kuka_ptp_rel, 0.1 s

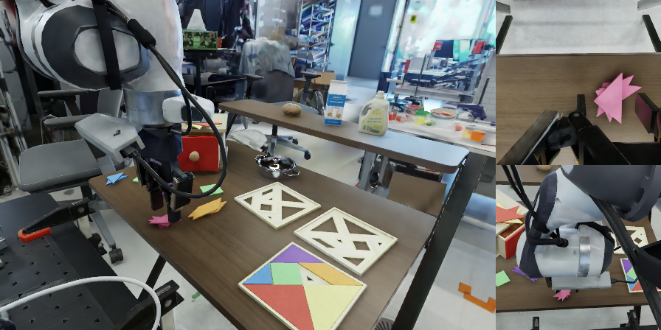R joints 16 25 -7 -142 11 168 -3, 453 55 29, -1 0 -100, -4 100 0, 54. Camera 249 -348 318, 65 64 -41, 71 -70 4

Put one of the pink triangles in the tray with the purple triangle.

PTP_REL {A1 -0.09, A2 0.17, A3 0.10, A4 -0.01, A5 0.03, A6 0.18, A7 -0.04}
GRIP(54.2)
